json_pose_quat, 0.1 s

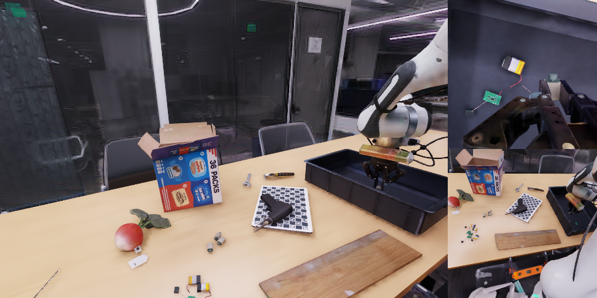R 465 -394 85, -2 -1 -100, 98 20 -2, 18. Camera 106 480 506, 83 -46 -32, -49 -87 -2
{"arm": {"position": [0.465, -0.394, 0.085], "rotation": [0.006, -0.632, -0.775, 0.009], "gripper": 0.018}}

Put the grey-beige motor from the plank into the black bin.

{"arm": {"position": [0.474, -0.404, 0.048], "rotation": [0.001, -0.625, -0.780, 0.004], "gripper": 0.000}}
